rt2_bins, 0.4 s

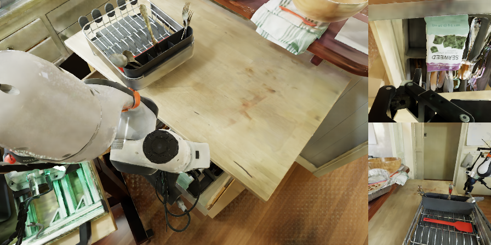R 368 -229 10, 24 9 -97, -28 96 2, 85. Camera 242 -433 778, 22 40 -89, 88 -48 1

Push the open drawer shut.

0 85 119 123 134 145 155 0
